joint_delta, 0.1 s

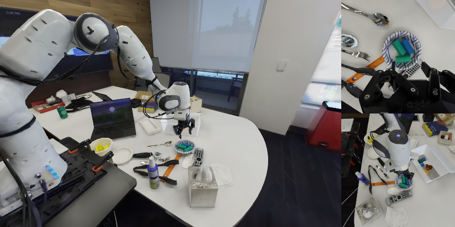R joints -20 48 -9 -102 15 156 82, 589 -328 135, 11 -5 -99, 84 -53 12, 69. Camera -55 -627 654, 75 47 -46, 52 -85 -2

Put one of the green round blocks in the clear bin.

R484495509474495538461501
